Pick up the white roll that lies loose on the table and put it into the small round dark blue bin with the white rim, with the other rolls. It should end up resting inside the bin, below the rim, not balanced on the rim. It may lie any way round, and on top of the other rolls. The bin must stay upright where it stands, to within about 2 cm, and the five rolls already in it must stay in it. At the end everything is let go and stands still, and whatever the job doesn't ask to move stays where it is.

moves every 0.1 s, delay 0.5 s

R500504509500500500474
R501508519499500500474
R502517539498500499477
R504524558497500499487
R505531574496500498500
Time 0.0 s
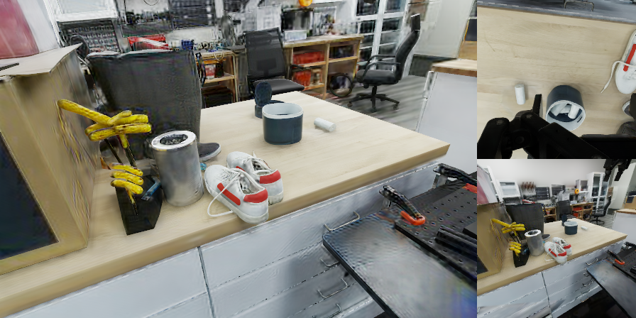C529 R568503393493597522412504452087e646450283

R505535583494500497500
R504537587493500497500
R503537590493499497500
R502539590492499496500
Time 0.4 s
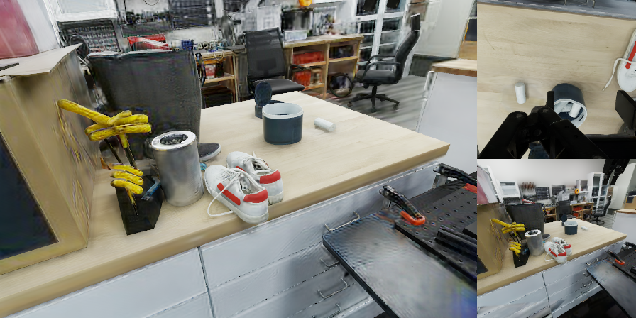C529 R568505397492597522412504452063e644448286

R502541590492499496500
R501545589492499496500
R501548588493499497500
R501553585493499497500
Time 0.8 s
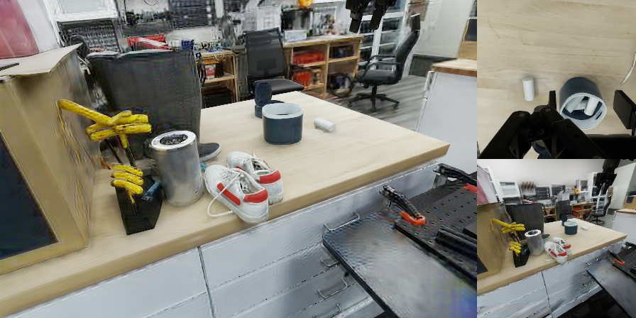C529 R570517421493598518412502453061e632435306

R502556582494500497500
R501562576494500497500
R500566572495499497500
R500572562495499498500
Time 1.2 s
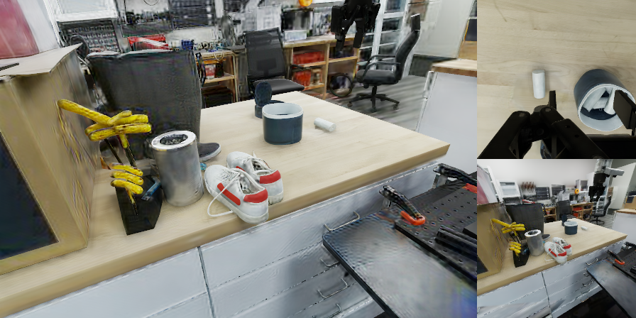C529 R571528441495599511411501454061e622429328

R499575555496499499500
R499571542
R498565532
R498550523
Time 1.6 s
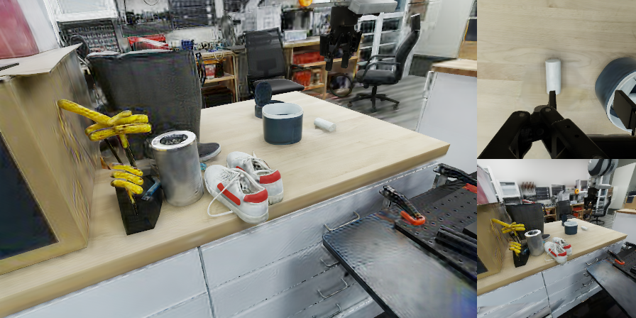C529 R572548463499600504411501455061e611434357

R498536517
R498519513
R498507511
R499499509
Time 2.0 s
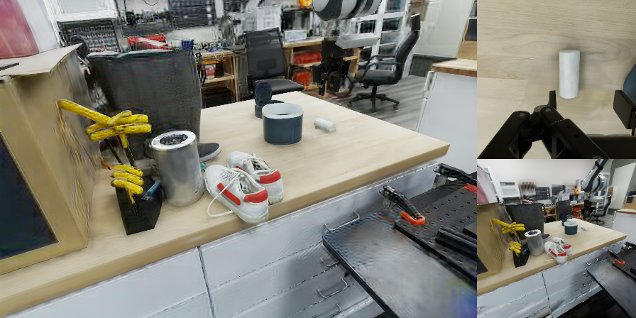C529 R572571474501600500411501454061e605443376

R499497508
R499497507
R500498506
R500499505
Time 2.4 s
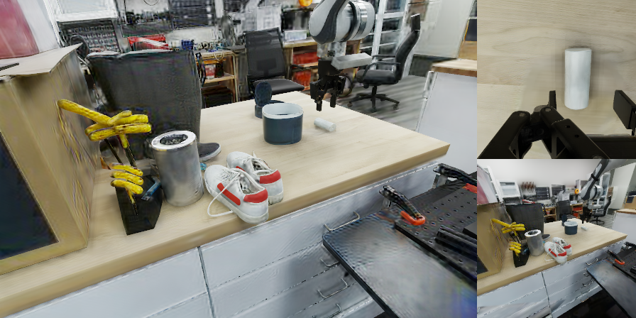C529 R572580476501600499411501454061e603448383

R501500504
R501501502
hold
hold
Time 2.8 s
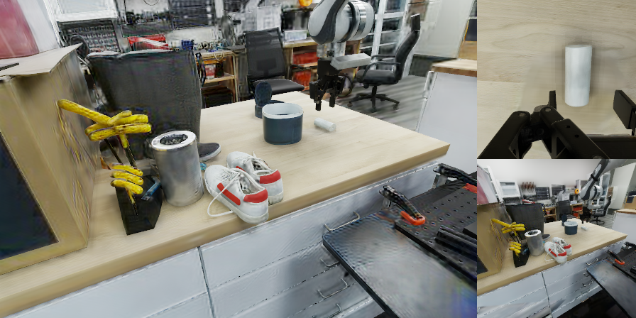C529 R571580477500600500411500454061e603448383

hold
hold
hold
R499507497
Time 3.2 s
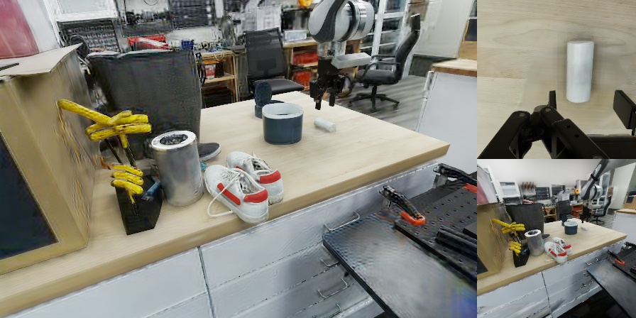C529 R572580478499600500411500454061e603449383

R499515495
R499524494500499500500
R499529494
R499527494
R498523494
R498518494
R498514494
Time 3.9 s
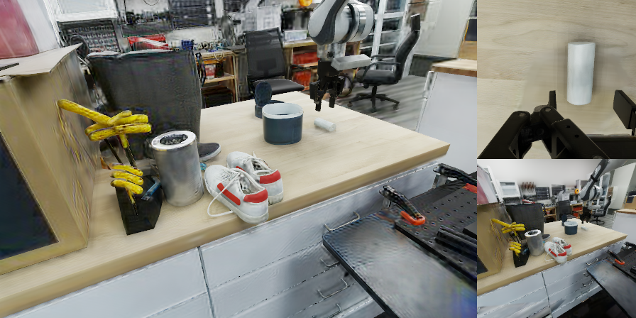C529 R572582478500600500411500454061e602450385

R497511494
R497508495
R497507494
R497508494
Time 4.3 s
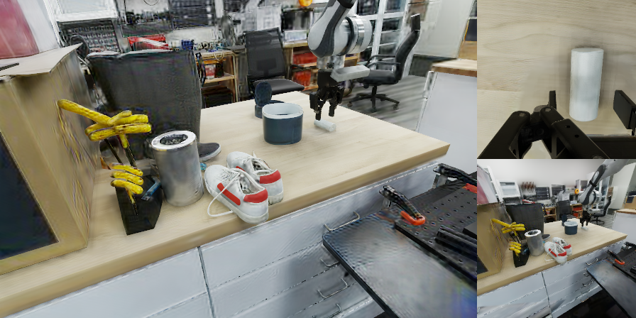C529 R572590477500600500412500453061e601453388

R497509494
R497508494
R497505494
R497502494
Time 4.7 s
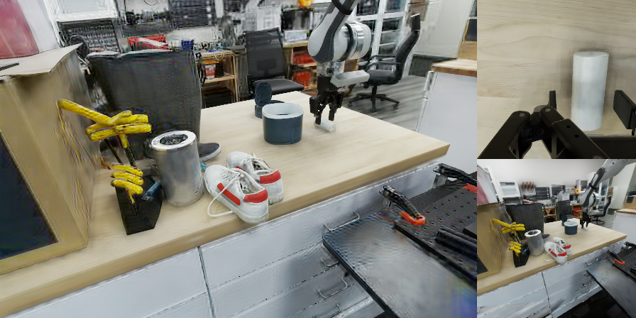C529 R572593477500600500412500453061e601455389

R497500494500499500460
R497499495500499500460
R497499495500499500460
R497499495500499500460
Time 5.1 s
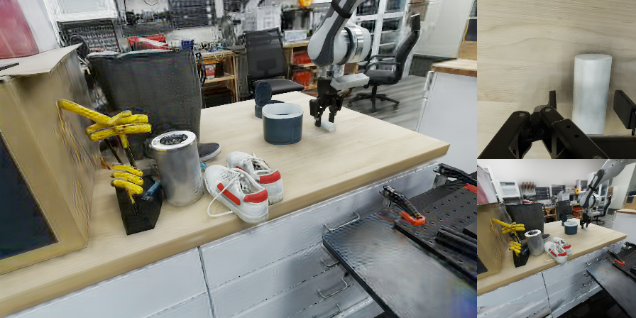C529 R573596477500600500412500453061e600455390

R498499495500500500462
R499499496500500500469
R500499496500500500470
R500499497500500500470
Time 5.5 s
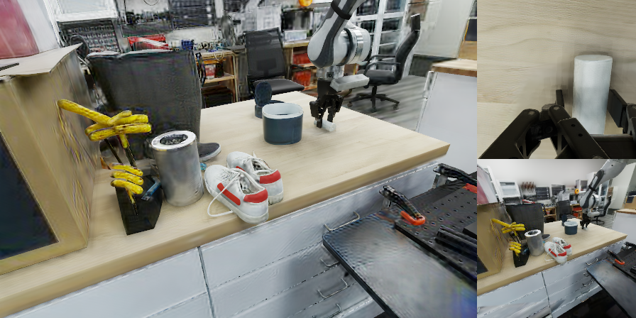C529 R572596477500600500412500453038e600456390

R501499497
R501499499
hold
hold
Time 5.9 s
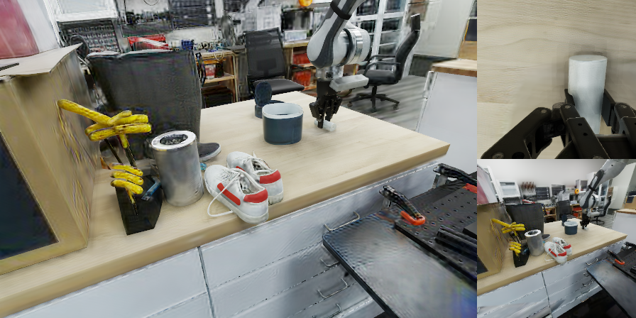C529 R572596476500600500412500452030e600456390

hold
hold
hold
hold
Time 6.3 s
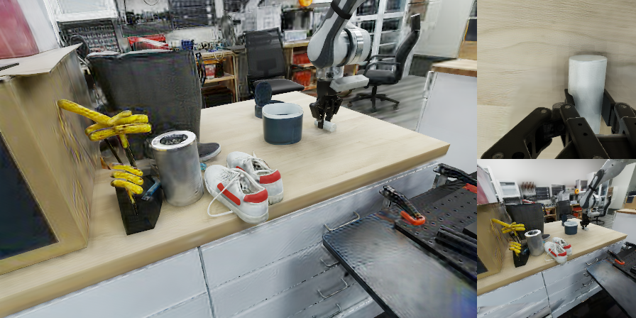C529 R572596475500600500412500452030e600455389

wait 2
R502491499
R502484496
R502467495
R502453494
R500436494
R498425495
R488422491
R478424487
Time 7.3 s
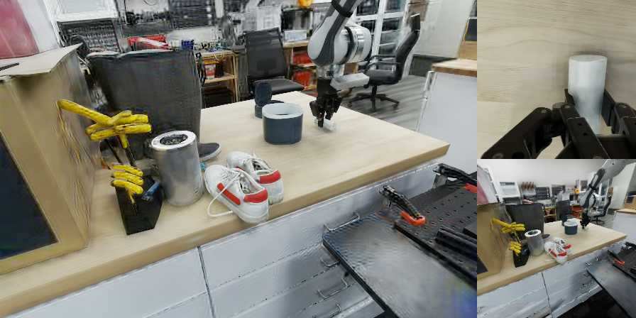C529 R571594476499600501412500452030e601454388

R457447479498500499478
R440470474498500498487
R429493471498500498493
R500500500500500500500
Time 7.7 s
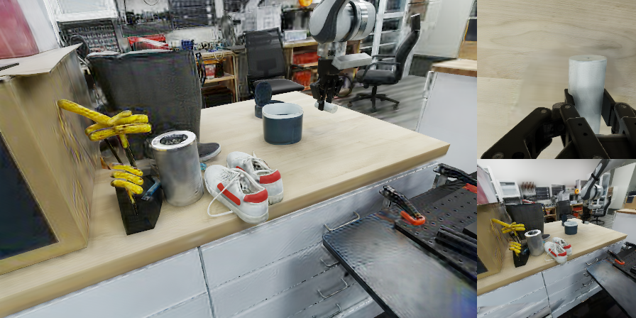C529 R570573476499600502412500452022e603446379

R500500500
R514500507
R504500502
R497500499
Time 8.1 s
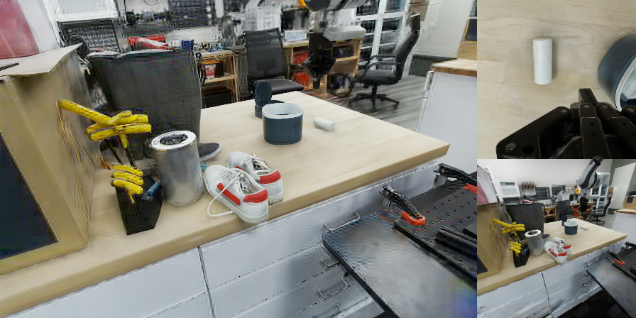C529 R558559471498600502412499452000e604440372

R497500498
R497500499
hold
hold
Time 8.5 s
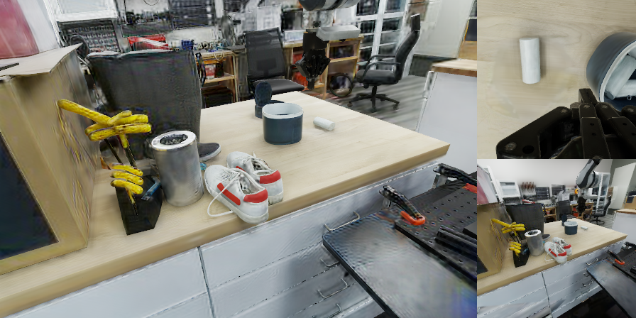C529 R556558470498600502412499453000e603440371

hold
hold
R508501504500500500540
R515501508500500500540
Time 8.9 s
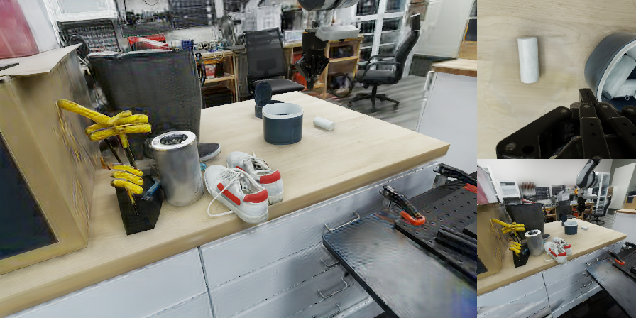C529 R555558470498600502412499452000e603440371

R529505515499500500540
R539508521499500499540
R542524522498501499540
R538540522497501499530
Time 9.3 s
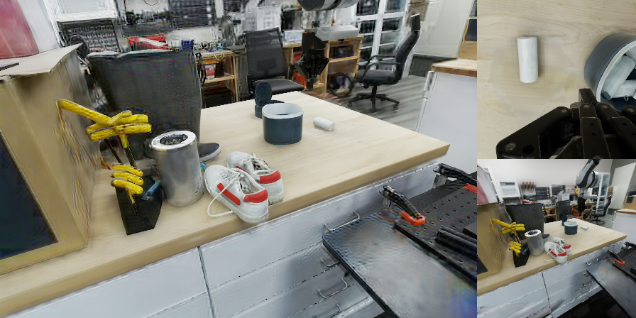C529 R555558470498600502413499452002e603440371

R524550518497501500522
R512554516498501500512
R502546513
R497536511
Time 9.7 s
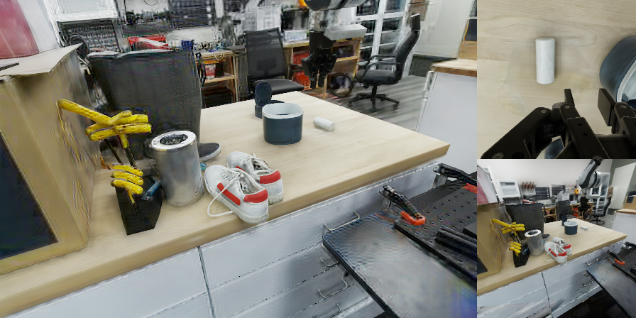C529 R564559473499600503413501451035e604441372

R495522511
R495512510
R495505510
R496503509
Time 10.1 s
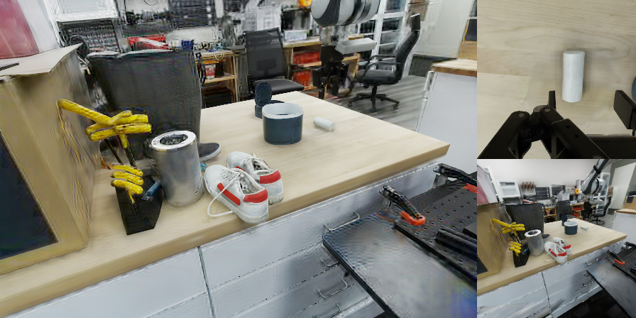C529 R573571476501600500412501452061e605444378

R496504508
R496504507
R497505506
R497504505
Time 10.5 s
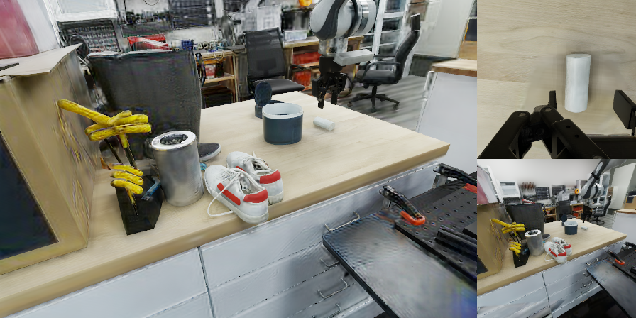C529 R573577477501600499412501452061e603447382

R498503503
R499501502
hold
hold
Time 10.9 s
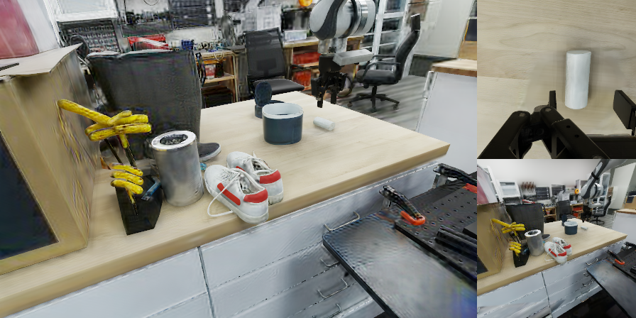C529 R573577478501600500412501452061e603448382

hold
R500499498
hold
hold
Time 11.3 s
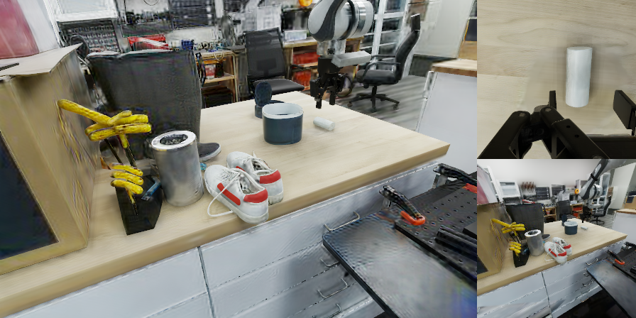C529 R572579479500600500412500452061e603449383

hold
hold
hold
hold
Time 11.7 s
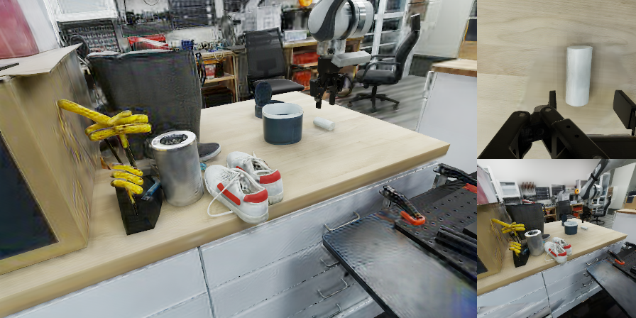C529 R572579479500600500412500452061e603449384

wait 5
R500508499
R499516499
R499526500
R498533501
R498533503
R498531503
R498526504
R498521504
R498518504
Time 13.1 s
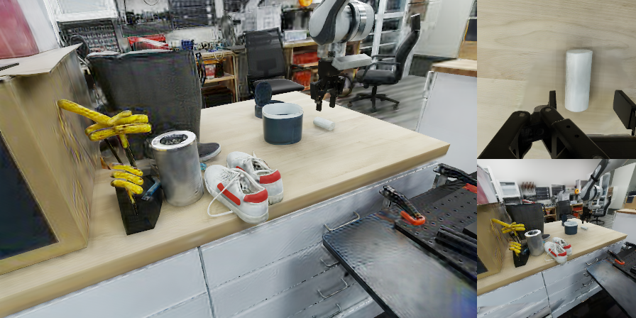C529 R572582478500600500412500452061e603449384

R498514504
R498513504
R498514504
R499515503
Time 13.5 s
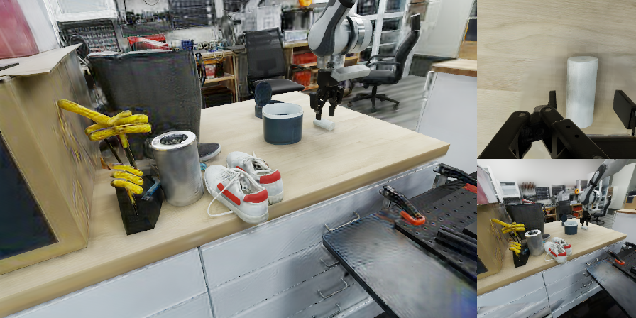C529 R572590477500600500412500452061e601453388

R499514503
R499512503
R498509504
R498507504500499501460
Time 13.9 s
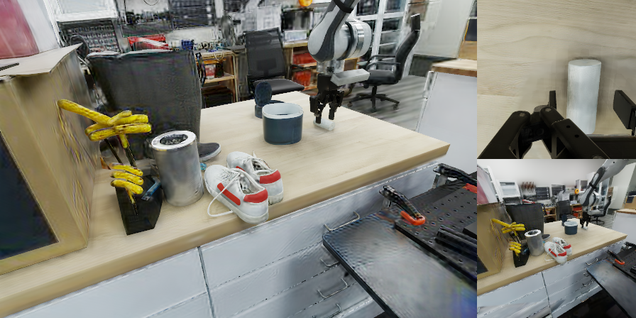C529 R572592477500600500412500452061e601454389

R498506504500499501460
R498506504500500500460
R498505504500500500460
R498504504500500500462
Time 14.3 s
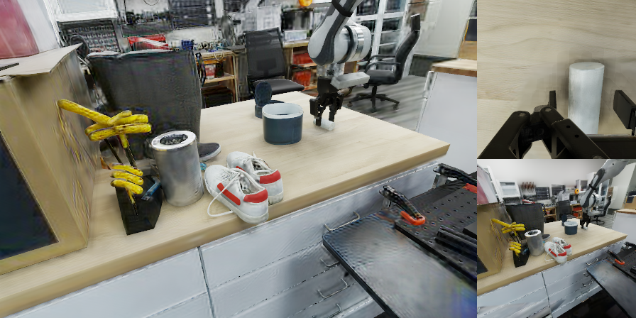C529 R573594477500600500412500452061e601455390

R498503503500500500471
R499503502500500500472
R499503501500500500472
R499503501500500500472
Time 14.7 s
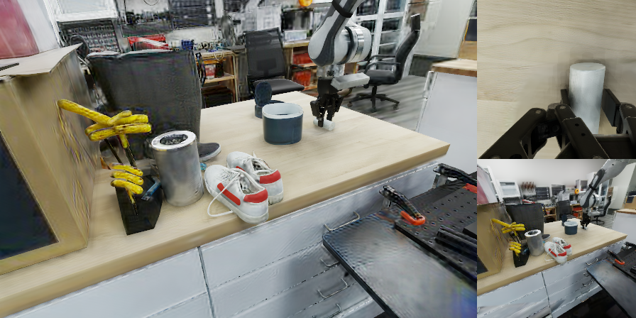C529 R572595477500600500412500452034e601455390

R500503500
R500502500
R500502499
R500502499
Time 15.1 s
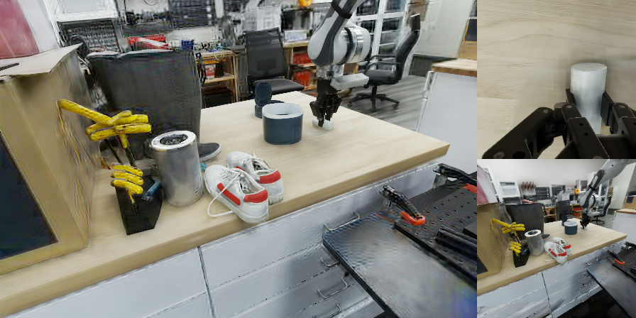C529 R572595478500600500412500452028e601456390

R500502499
R500502499
R500502499
R500502499
R500502499
R500502499
R500502499
R500502499
R501494497
R501486494
R501468494
R501450494
R499428494
R498412492
R488408486
R479410480
R460435470
R445458462498502498490
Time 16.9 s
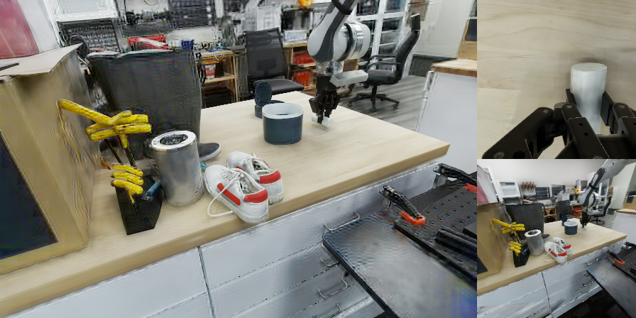C529 R571591479499600501412500452028e601454388

R437482458498502497490
R435495458498502496490
R444502463498502496490
R453505469499502496490
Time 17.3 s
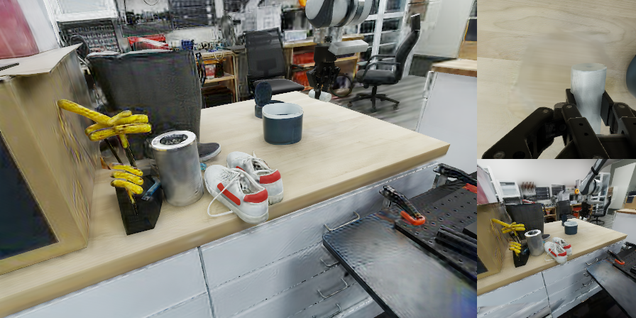C529 R566567479498600502413499450028e603445379

R468507479500502496490
R478508488500502496490
R491504496501502496490
R499500501501502497490
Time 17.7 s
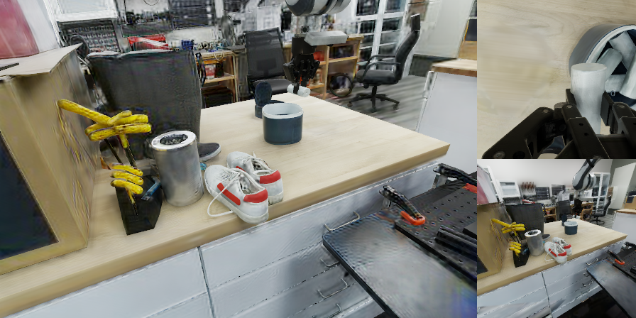C529 R541562466496600500413497450028e598443374

R503496503502502497490
R505493503502502497490
R505493502502502497490
R506493502502502497490
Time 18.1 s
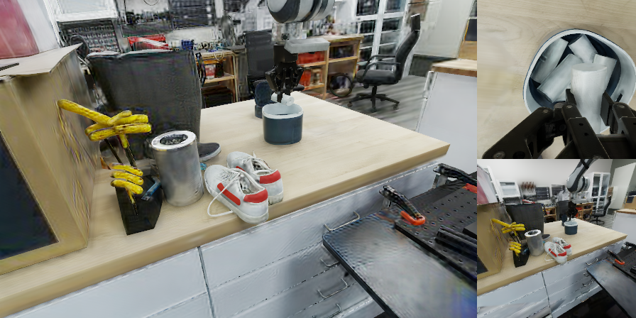C529 R531565460497600498413497450028e594444374

R505494500
R504494499
R503495497
R503496496
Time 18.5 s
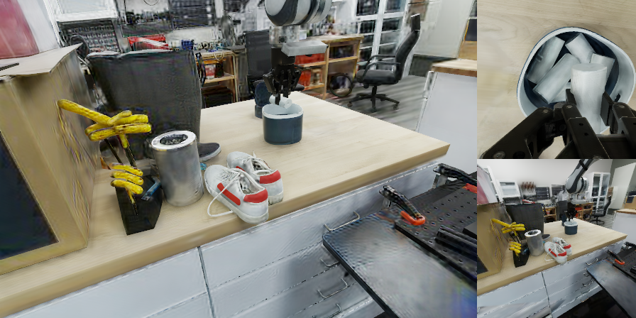C529 R530566460498600498413497450028e593445375

R503497496
R503499496
R504500497
R503501498
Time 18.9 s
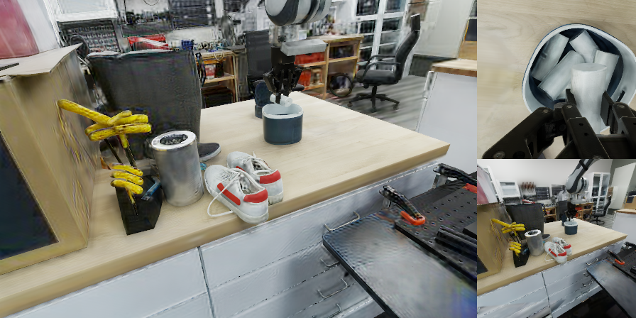C529 R530566461499600500412500452028e593445375

R502501498
R501500498
R501500499
hold
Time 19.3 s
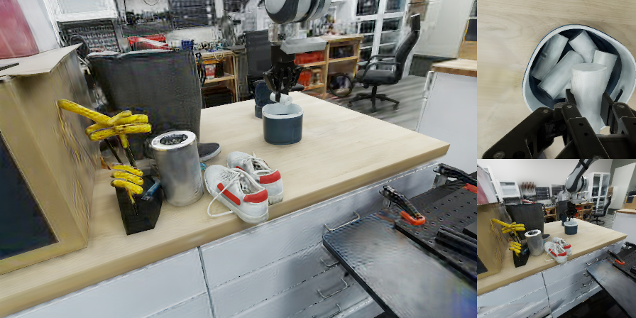C529 R531564461500600500412500452028e594445374

hold
hold
hold
hold
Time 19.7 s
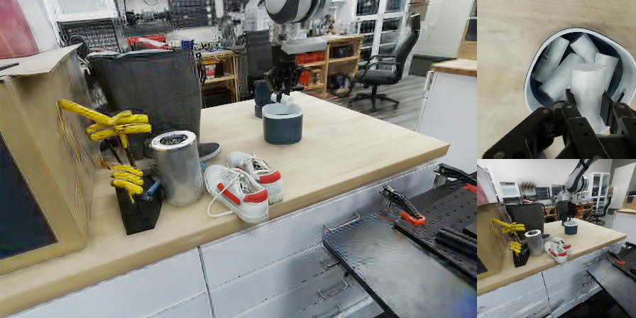C529 R531565461500600500412500452028e594445374

R498510502
R497519503
R496528504
R495534506
R494532507
R494529508
R495524508
R495520507
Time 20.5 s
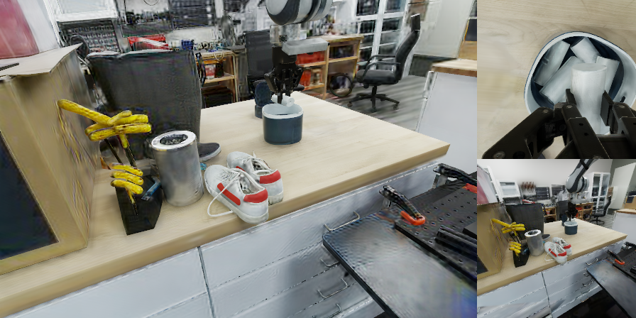C529 R532567459501600499412500452028e593445374

R495518507
R495514507
R496514507
R496514507
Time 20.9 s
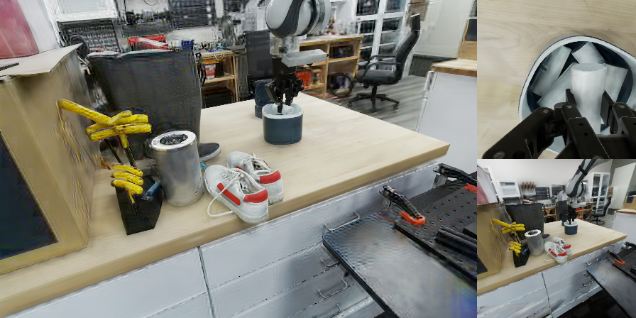C529 R532574459501600498412500452028e592448377

R496515506
R496515506
R496513506
R495510507
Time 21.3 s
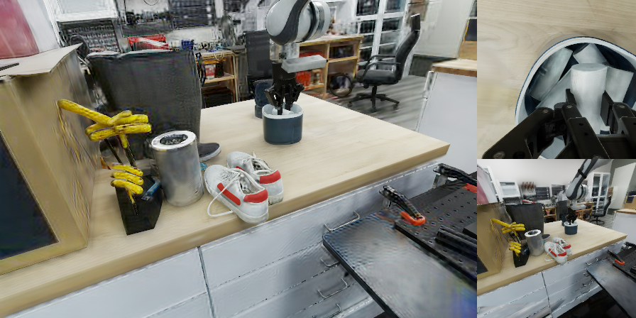C529 R532577459501600498412500452028e591449378

R495508507
R495507507
R495506507
R495506507
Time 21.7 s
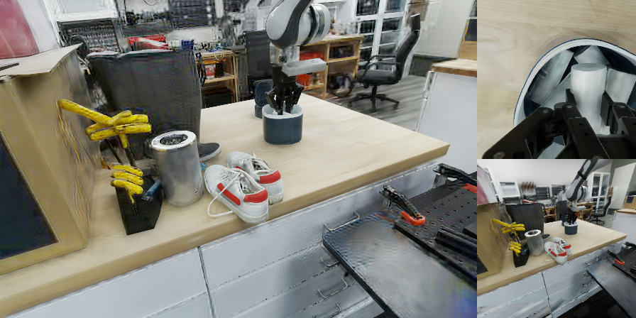C529 R532580459501600498412500452028e590450379

R496506506
R497505504
R498502503
R499500502
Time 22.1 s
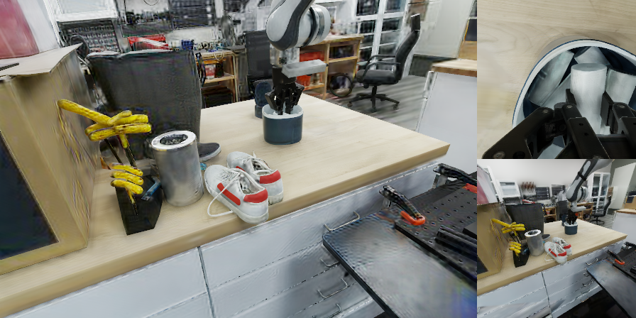C529 R532580459501600498412500452028e590450379

R499498502
R499498502
hold
hold
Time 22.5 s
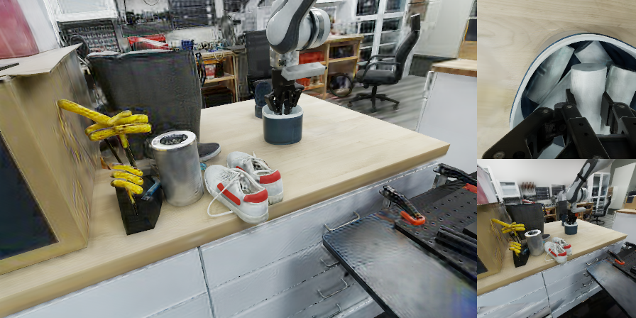C529 R531582460500600500413500452028e590451380

hold
hold
hold
R501500499500500500520
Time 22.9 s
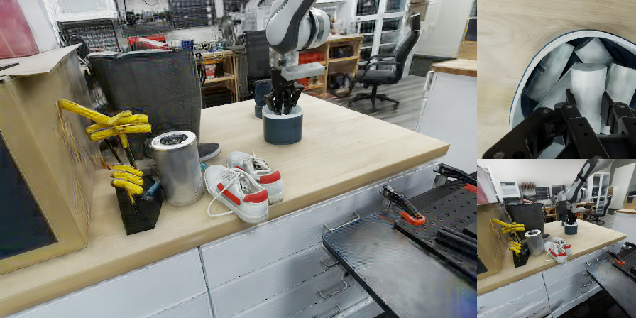C529 R531582461500600500412500452028e590451380

R501500499500500500520
R501500499500500500520
R501500499500500500512
hold
hold
